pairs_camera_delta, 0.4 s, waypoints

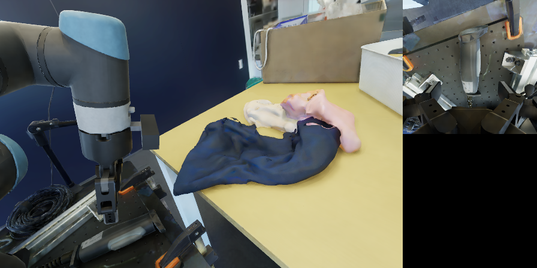R -166 125 370, -11 90 41, 30 43 -86, 85. Camera 362, -23 -84 -49

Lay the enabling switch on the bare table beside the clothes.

position x=-12 y=+91 z=+41 rotation rx=-0.3 ry=+0.1 rz=-0.1 grip=-17
